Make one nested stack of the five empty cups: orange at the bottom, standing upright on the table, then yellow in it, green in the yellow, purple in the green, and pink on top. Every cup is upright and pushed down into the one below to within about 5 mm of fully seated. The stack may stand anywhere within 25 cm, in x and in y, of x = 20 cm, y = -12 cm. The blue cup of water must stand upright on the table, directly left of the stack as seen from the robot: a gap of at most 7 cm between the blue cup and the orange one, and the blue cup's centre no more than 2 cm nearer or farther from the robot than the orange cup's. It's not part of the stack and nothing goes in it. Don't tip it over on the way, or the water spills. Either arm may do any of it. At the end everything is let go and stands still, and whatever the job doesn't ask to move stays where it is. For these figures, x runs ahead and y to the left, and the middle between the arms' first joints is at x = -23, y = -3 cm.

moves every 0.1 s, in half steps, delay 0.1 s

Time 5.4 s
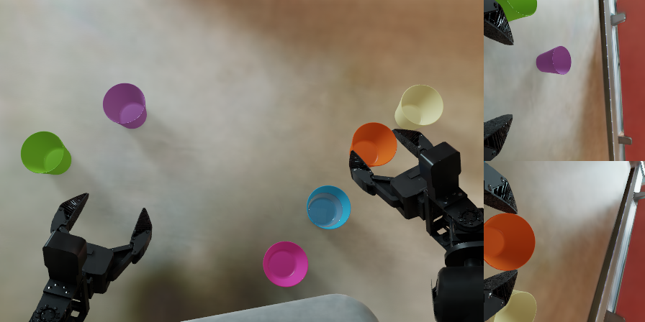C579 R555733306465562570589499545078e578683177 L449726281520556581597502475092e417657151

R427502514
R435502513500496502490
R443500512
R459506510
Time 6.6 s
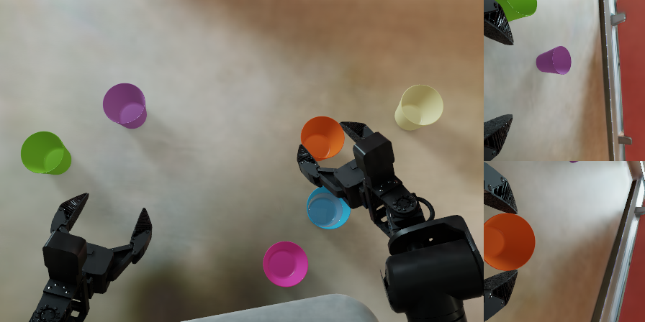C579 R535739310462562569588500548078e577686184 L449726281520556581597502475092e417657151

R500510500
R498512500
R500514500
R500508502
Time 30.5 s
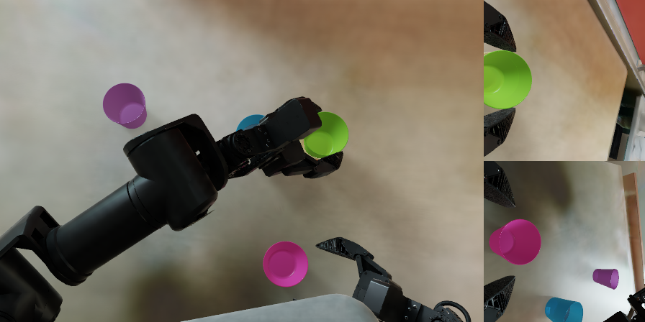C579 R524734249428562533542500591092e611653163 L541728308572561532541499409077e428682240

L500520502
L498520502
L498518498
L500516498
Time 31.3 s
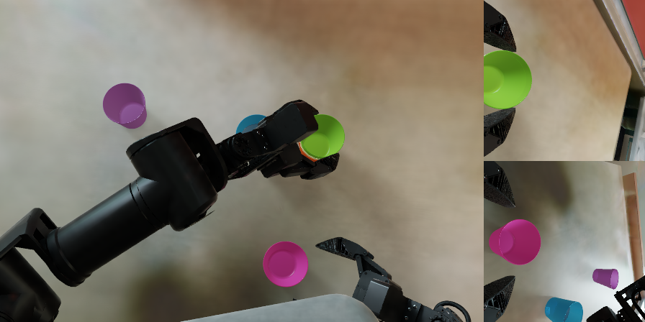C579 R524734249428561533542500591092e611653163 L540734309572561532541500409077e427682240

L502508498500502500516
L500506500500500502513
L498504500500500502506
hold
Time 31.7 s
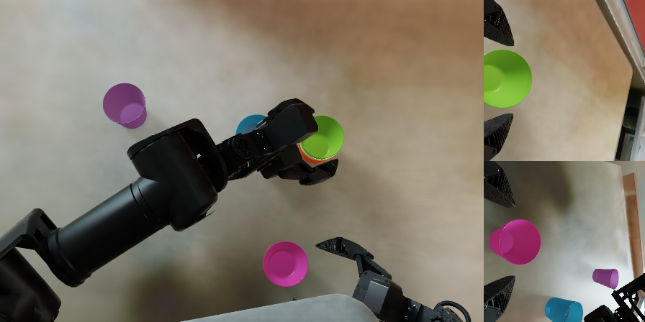C579 R524734249428561533542500591092e611653163 L540735309572562531540499408092e427682240

hold
hold
L490474499
L479448497500498500500
L458448504502494498500
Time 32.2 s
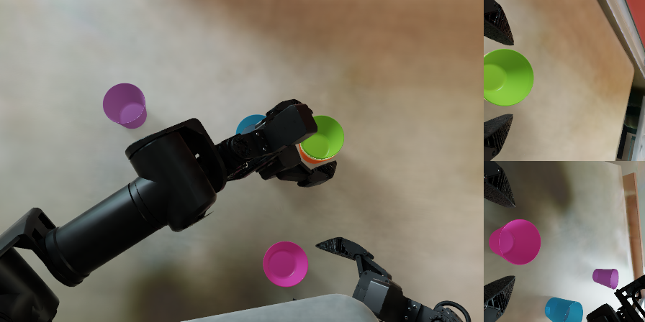C579 R524734249428561533542500591092e611653163 L539732308572563531540499408092e426681240

L442466506502494498500
L426496506500492500500
L429502510500492500500
L426508508498492500500
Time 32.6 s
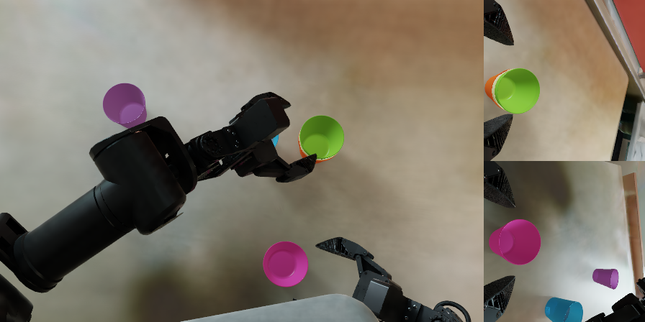C579 R524734249428561533542500591092e611653163 L528727309571561535544500410092e417680237

L427506510500494500500
L427508510500492500500
L426508508500492500500
L428508508500492500500
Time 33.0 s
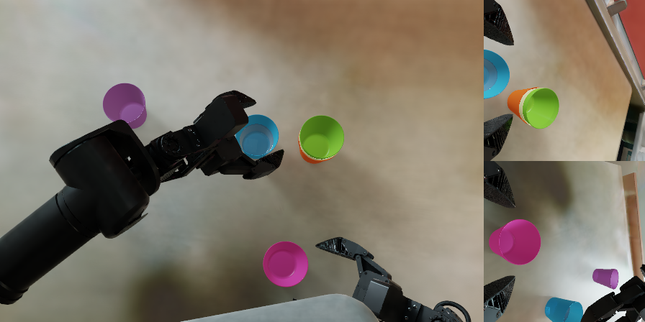C579 R524734249428561533542500591092e611653163 L514728311569561538548500412092e408677232

L427508510500492500500
L426508508498492500500
L426508508498490500500e469488466
L427506510500490500500e471488466
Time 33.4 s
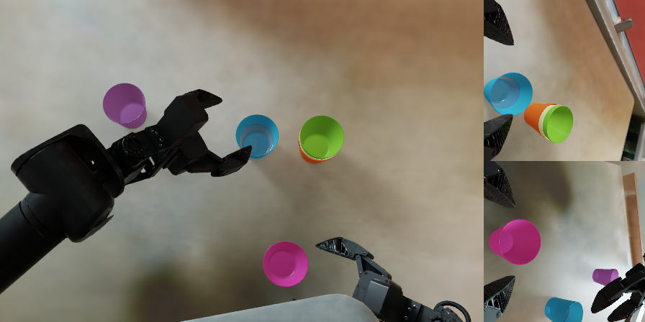C579 R524734249428561533542500591092e611653163 L499729313567561542553500415092e400674227

L427508510500490500500
L425508510500490500500
L424510508498492500500
L424512508498492502500
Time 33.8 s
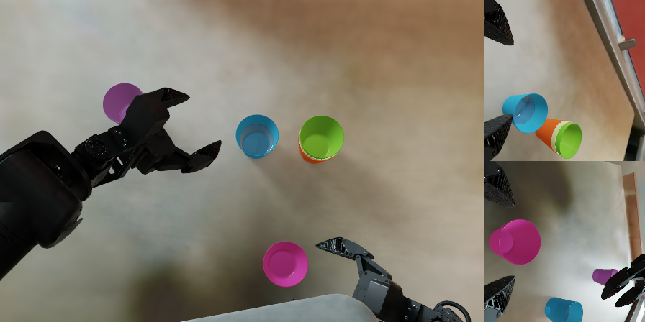C579 R524734249428561533542500591092e611653163 L486730315565561546558500419092e394671221

L423510511500490502500
L424510508500490500500
L424512508498490500500
L424512508498490500500
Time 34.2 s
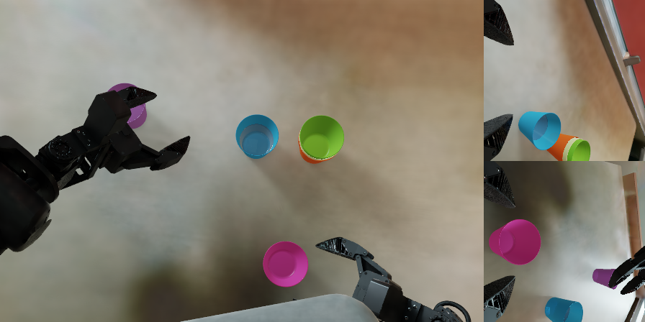C579 R524734249428561533542500591092e611653163 L471731318562561550563500422092e388666216

L425510510500490502500
L428512508498492502500
L438510507498492500500
L448508507500492500500e495496480
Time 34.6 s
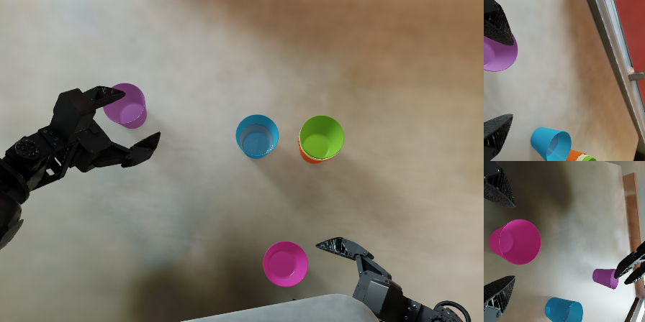C579 R524734249428561533542500591092e611653163 L458733319559561553567500426092e384663213

L458506504500492500500e500500482
L468504504500492500500
L472504504500492500500
L476504503500492500500
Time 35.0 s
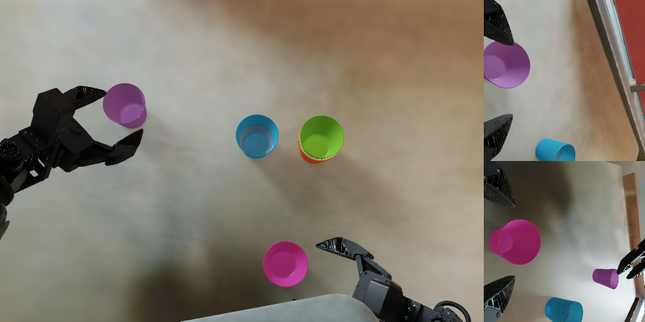C579 R524734249428561533542500591092e611653163 L450733321556561556571500429092e384662210

L478504501498492500500
L480504501498494500500
L482502500
L486502500
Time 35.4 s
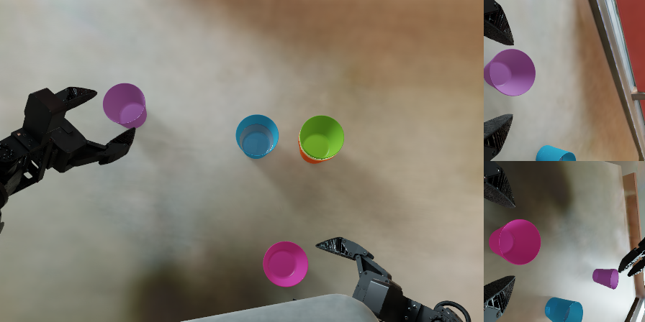C579 R524734249428561533542500591092e611653163 L447734321553562558573500432092e383661209

L484502502
L484504502
L484504502
L490504499
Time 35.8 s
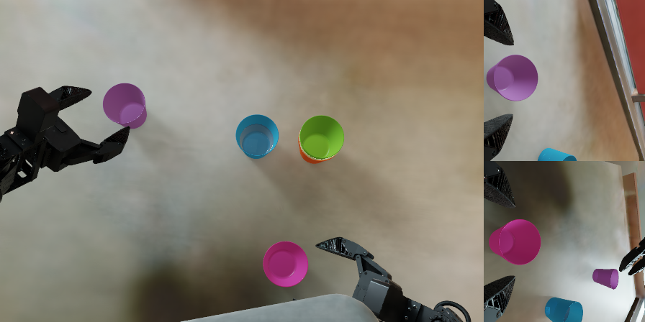C579 R524734249428561533542500591092e611653163 L444734322553562558574500432092e383661209

L494502499
hold
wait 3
L510516513
L524532525
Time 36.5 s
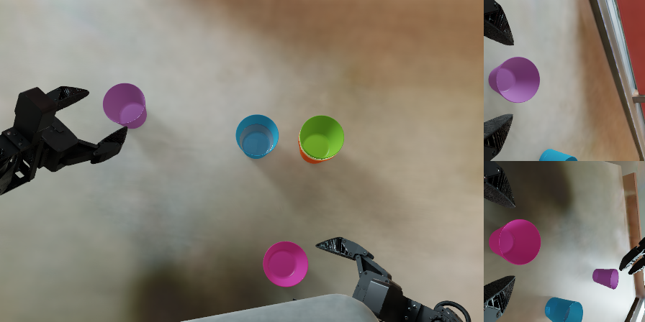C579 R524734249428561533542500591092e611653163 L443735322553562558574500432092e383661210

L533538532
L533538532
L523522521500498498488
L514510510500500498488
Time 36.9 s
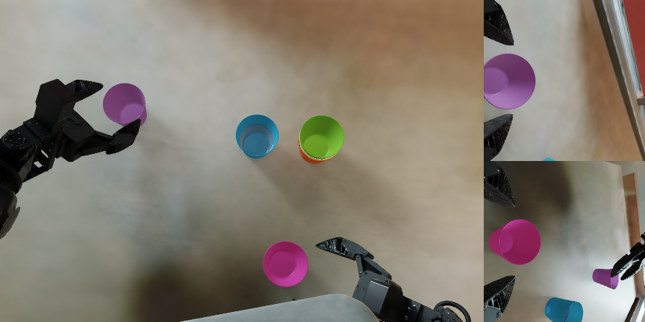C579 R524734249428561533542500591092e611653163 L448742327553562558574500433091e388667214

L505504505502500500475
L503502504502500500480
L504500499500500500487
L502500500500500500488
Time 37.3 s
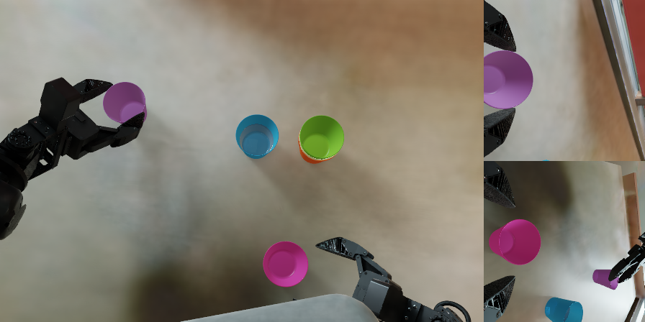C579 R524734249428561533542500591092e611653163 L449742328553561559574500433078e390668215

L504478499500500500488
L508456497
L532430496500506500490
L555420490500510500490
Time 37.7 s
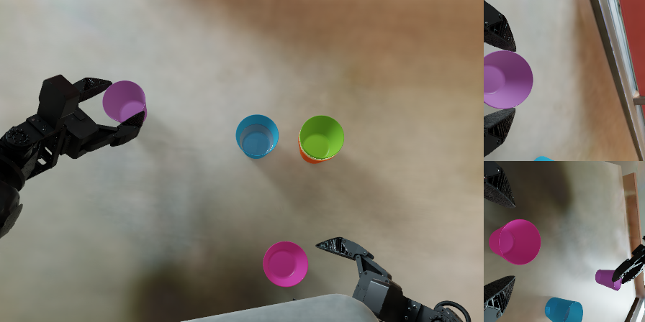C579 R524734249428561533542500591092e611653163 L451737327553562558574499433078e388667215

L577416489504512499490
L585422488504514499490
L591430485502514500490
L591430485502514500490
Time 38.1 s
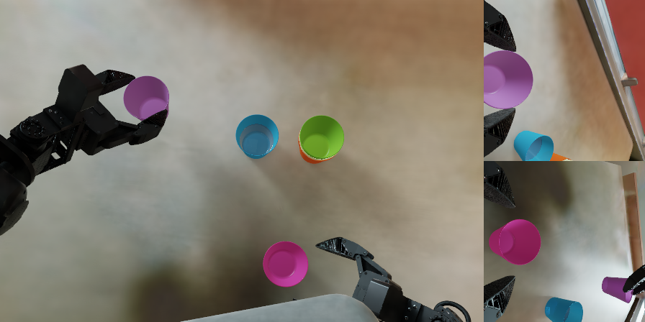C579 R524734249428561533542500591092e611653163 L465723325557562553568499427078e387665219

L583438486502514498490
L569446490504512499490
L538470495502508500490
L518484498
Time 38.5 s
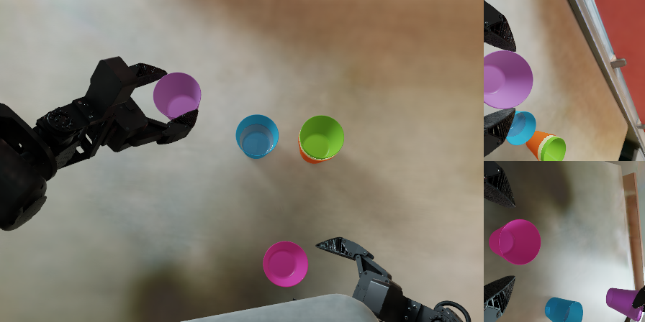C579 R524734249428561533542500591092e611653163 L478713322562562549562500422078e390667224

Le506508497
Le508508497
hold
hold
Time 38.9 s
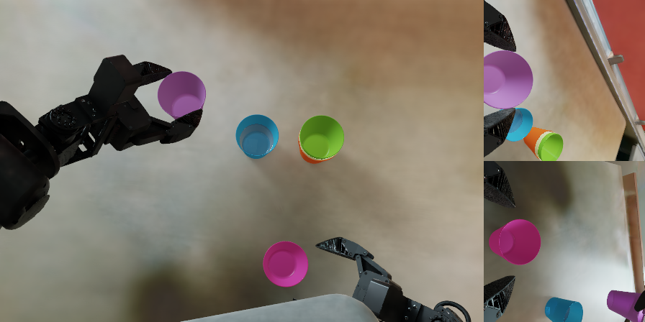C579 R524734249428561533542500591092e611653163 L480712322562562548561500421078e391668225

hold
R485516506 L525496494
R470530514 L549496489500504500490
R462536517 L571492486500506500490
R462534519 L571492488502506500490
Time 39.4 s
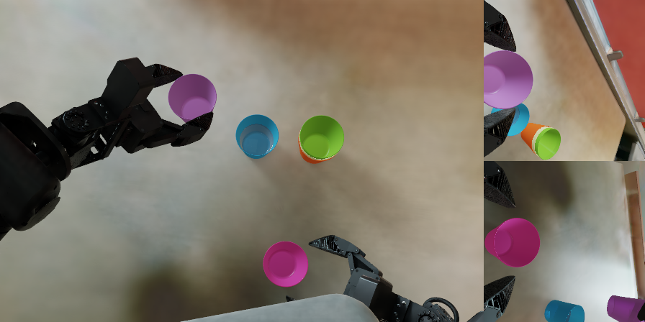C579 R520738250429562533542500591092e609657164 L485712320563562547561500420078e394670227

R476522513500500500488 L577488485502506498490
R487508508500500500488 L572492484500506500490
R494504503500500500475 L575490486500508500490
R496504501500500500480 L575490486502508500490
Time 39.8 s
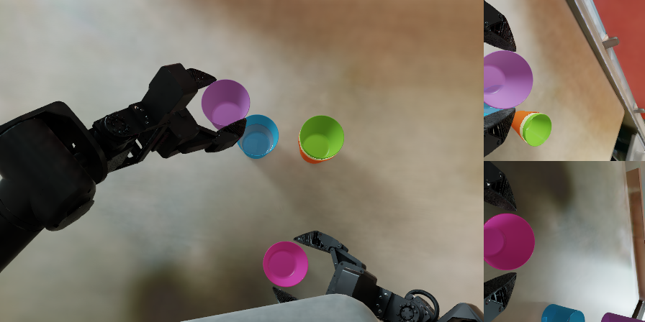C579 R516742252429562533542499591082e605662166 L499711317564562545557500418078e402674232

R498502500500500500487 L575490486500506498490
R500500500500500500488 L572494484500506498490
R500478500500502500488 L573492486500508500490
R500458500500502500488 L573494486500508500490
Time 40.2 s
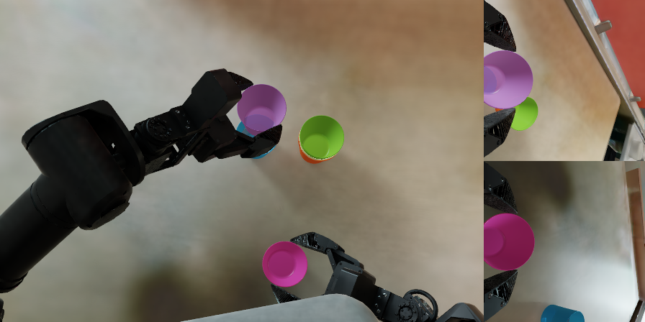C579 R516741252429562533542500591078e605662165 L514709314567561542554500416078e411678237

R499438504500504500490 L573492488500506500490
R501434506500506500490 L571496486500506500490
R499428508502506502490 L573500486500508500490
R501432510502506502490 L570508484500508500490
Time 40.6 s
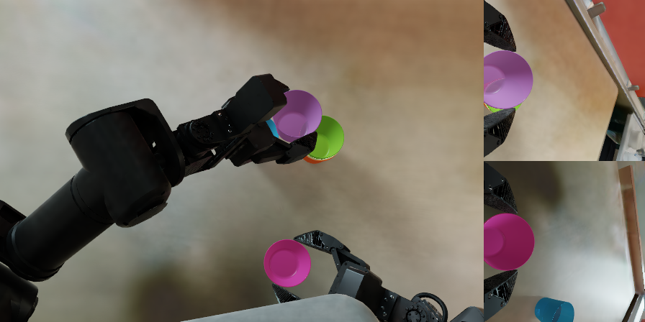C579 R516730253430562535545500589078e607659163 L528708312569561539550500413078e421679241

R504432514500506500490e496492484 L559528488500506500490
R505434520500506500490e492500487 L549546489500506500490
R504438526502508502490 L529558492498506502490
R506448525502508502490 L515556494498506502490
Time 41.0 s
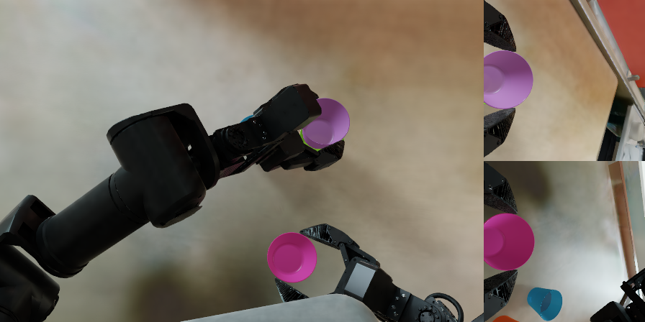C579 R517718256432562538549500587078e607657161 L539714309571561536546500411078e427680243

R503458522502506502490 L504548497500506502490
R503464520 L498542498
R502478512 L498534500500506502490
R501488508 L500528500498506500490
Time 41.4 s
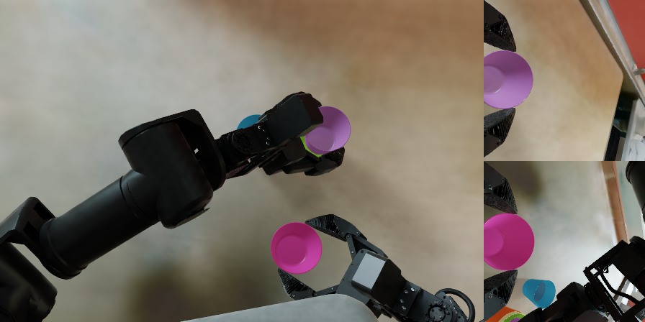C579 R518711259433562541552500585078e606659162 L540722309572561533542500409078e426680243

L496524503
L496522503
L498522500
L500522498
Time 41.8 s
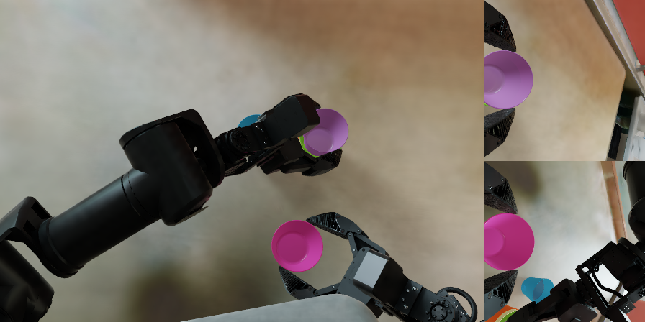C579 R518710260433562541552500585078e606659162 L540726309573561532541500409078e425680243

L500518498
L500514498
L500514498
L500516498
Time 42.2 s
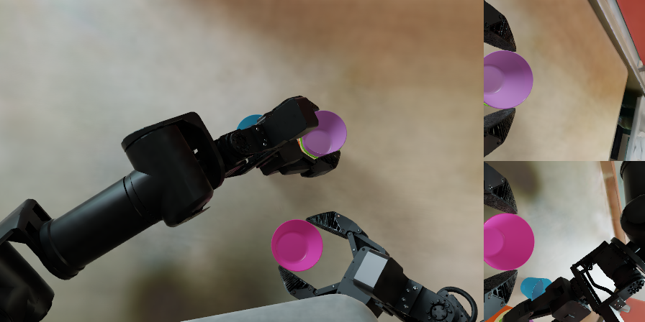C579 R518710260433562541552500585078e606659162 L540729309572561532541500409078e425680242

L500512498
L500510498500500502515
L502508498500500502515
L502506498500500500513
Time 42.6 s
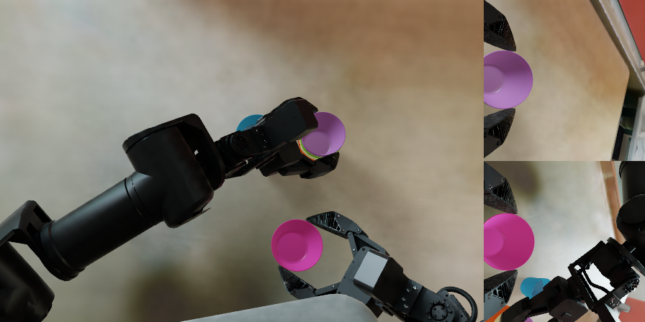C579 R518710260433561541552500585078e606659162 L540731309572561532541500409082e425680242

Re507496505 L500504500500500500506
Re507496505 L498504500
L498504500
hold
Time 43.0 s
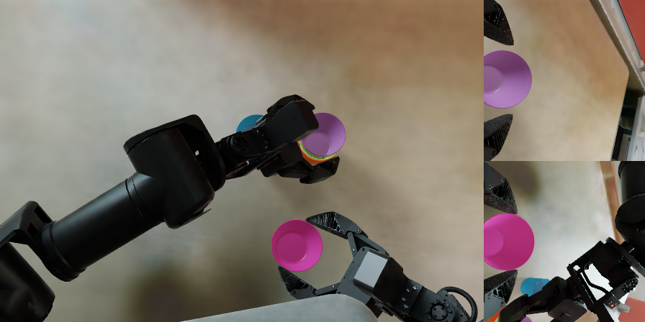C579 R518710260433562541552500585078e607659162 L540731309572561532541500409092e426680242

hold
hold
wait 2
L494478497
L487456494
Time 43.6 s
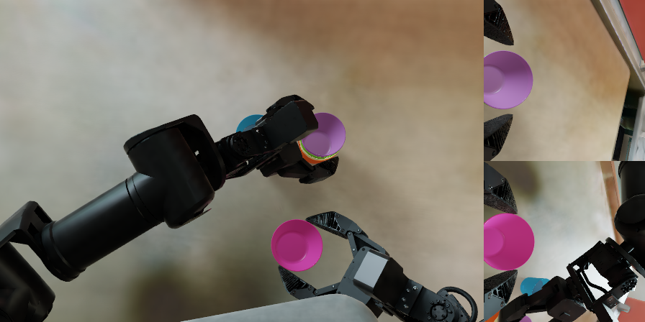C579 R518710260433561541552500585078e607658162 L540731309572562532541500409092e425680242

L475438497
L464438499
R507498523500502498490 L456444500
R514494544500504498490 L454446500
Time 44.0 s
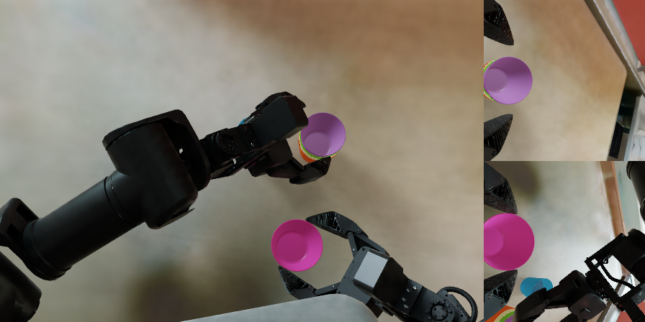C579 R519710261433562541553500585078e607660164 L533720307572562531540500409092e419678242

R517488564502506500490 L450450501
R518488568 L448452501
R518488570502504502490 L448454501
R520488570502504502490 L448454501
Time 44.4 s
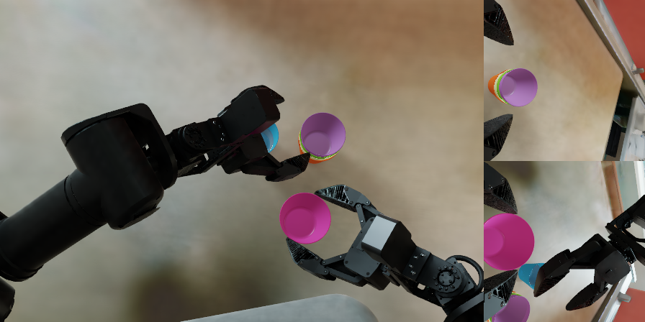C579 R522708272435562543555500584078e606666172 L524712307572562531540499409092e413676241

R520490568500506500490 L446454501
R520488568 L446454501
R518486568502504502490 L445454499
R520488570502506500490 L446454501
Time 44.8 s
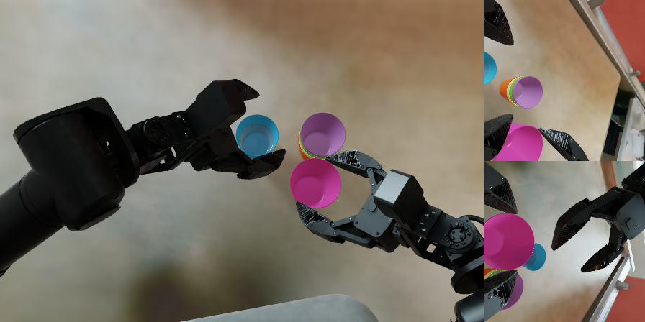C579 R526707285436562545557500582078e604671183 L514704306572562531540499409092e405672240

R519490566500506500490 L448454501
R515488567500504502490 L448456501
R517500566500506500490 L470472502
R517510564 L488490504
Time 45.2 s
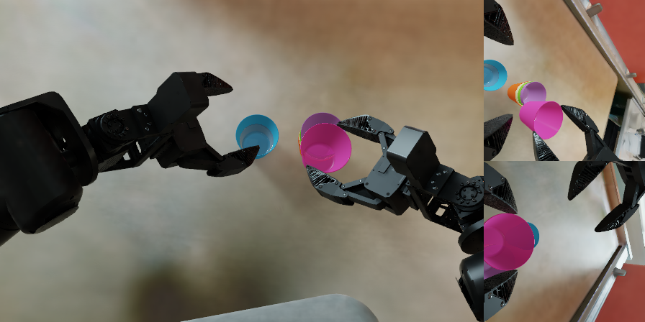C579 R530705299438562548561500579078e603673193 L504696306572562532541500409092e398669238

R513530551500504500490 L500496498
R511546539500506500490 L502496498
R504556518498506500490
R501552508
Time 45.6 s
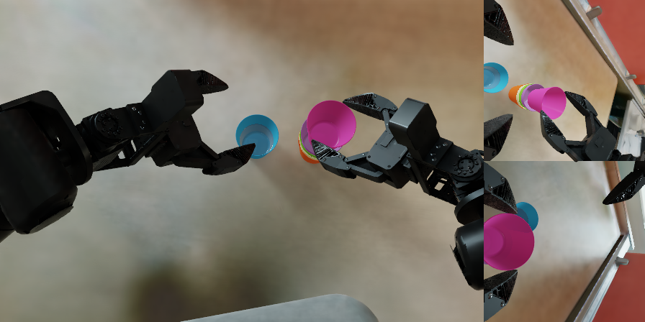C579 R533711308440562551564499577078e601675198 L503695306572562532541500409092e398668238

R498544498498504502490
R499538496e482514484
R497530494498504500490
R497526496
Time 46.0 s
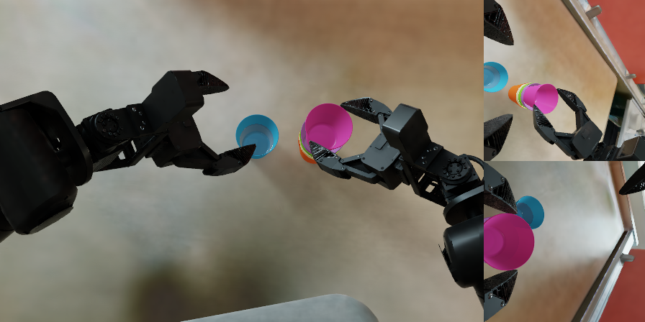C579 R534719309441561552566499575078e599677196 L503695306572562532541500409092e398668238

R498522498498504500490
R498522498
R495520497 Le492492503
R497520496 Le490490503
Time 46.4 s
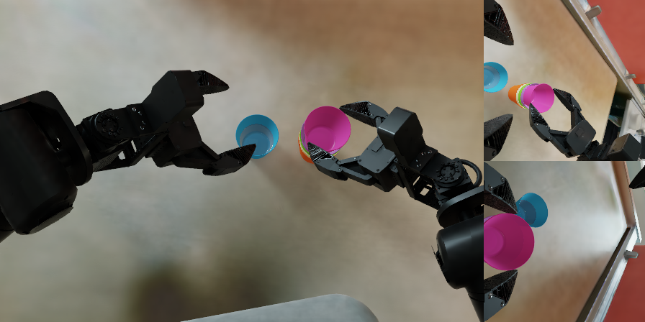C579 R534723309442562553567499574078e597678195 L504695306572561532541500409092e397668238

R497516496 L496504501
R497514496
R498512498
R498516498
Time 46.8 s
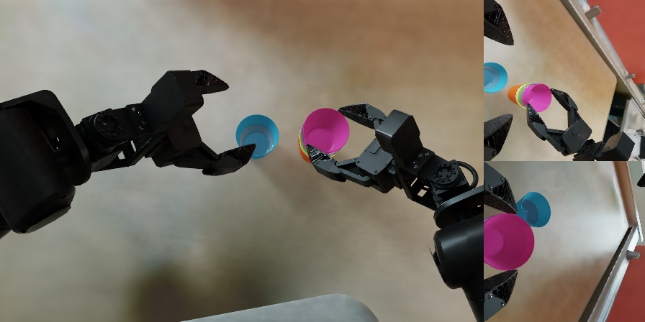C579 R534725309442562553567500574078e597678195 L503695306572561532541500409092e397667238

R498512498
R497508496500500500515
R497506496500500500515
R497506496500500500513
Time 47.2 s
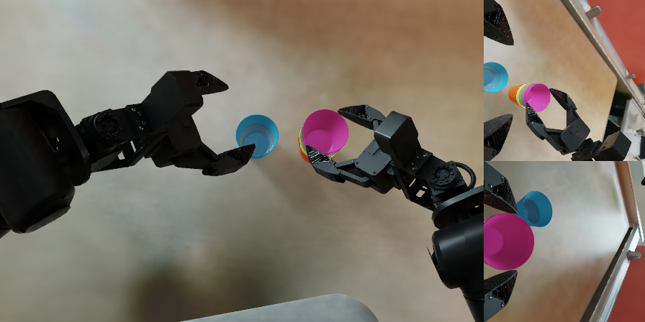C579 R534727309442562553567499574082e597678195 L503695306572561532541500409092e396667238

R498504498500500500506
R498504498
R498502498
hold
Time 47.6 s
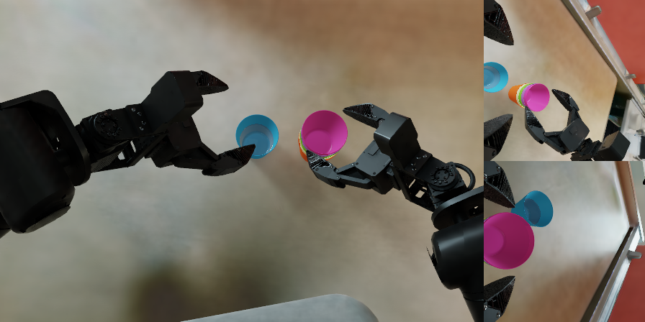C579 R534727309442562553567499574092e597678194 L503695306572561532541500409092e396667238

hold
R505478493
R511456488
R527430478
R542420466
R554422456
